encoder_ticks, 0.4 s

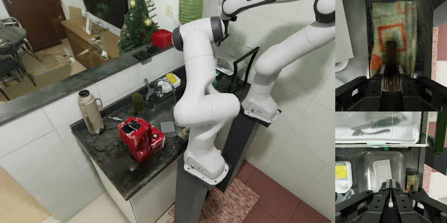R joints 4 -38 -6 -152 -4 115 46, 344 -285 438, 0 1 -100, -100 0 0, 1. L joints -30 44 -28 -149 -41 202 35, 208 -42 30, 0 -14 -99, -100 0 0, 17. Camera -295 760 1007, 52 -49 -70, -69 -72 0
2098,1617,1974,317,2002,3352,2569,1,1702,2553,1727,347,1580,4343,2442,17

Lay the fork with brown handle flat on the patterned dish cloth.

2098,1617,1974,317,2002,3352,2569,0,1702,2551,1732,346,1582,4341,2443,0
